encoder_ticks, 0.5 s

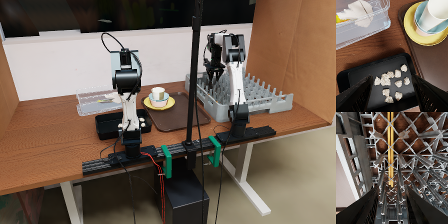R joints -9 122 113 -81 0 -10, 405 -326 141, 1 0 -100, -1 -100 0, 39. L joints -10 73 58 -45 5 6, 313 188 171, 48 -15 -86, -29 -96 0, 60. Camera -823 367 688, 83 -27 -49, -31 -95 0
1941,3431,3336,1126,2048,1937,39,1937,2882,2706,1537,2103,2122,60

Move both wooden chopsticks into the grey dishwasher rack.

1941,3408,3344,1119,2038,1937,40,1937,2882,2705,1537,2103,2122,60
